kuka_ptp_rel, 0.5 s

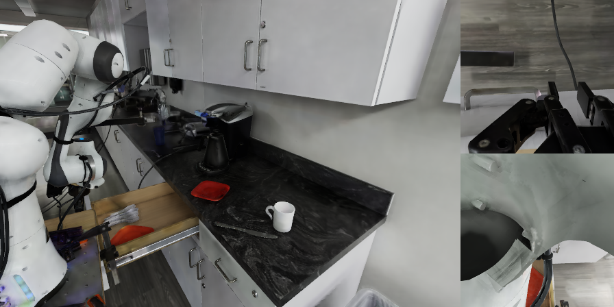R joints 43 46 20 -136 -49 178 104, 68 434 -61, -22 8 -97, -1 100 9, 28. Camera 178 -562 545, 51 78 -37, 84 -54 2

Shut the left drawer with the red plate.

PTP_REL {A1 -3.03, A2 -0.77, A3 -0.98, A4 1.71, A5 -0.81, A6 -2.53, A7 -3.15}
GRIP(28.1)
